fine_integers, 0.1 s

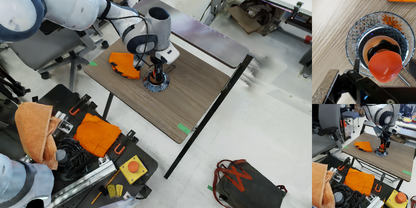R 662 2 56, 1 -1 -100, 74 67 0, 77. Camera 224 -349 850, 35 29 -89, 65 -76 1
66248,222,5609,12728,28567,-67,7746

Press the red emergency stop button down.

64533,196,11134,12839,28702,35,7839
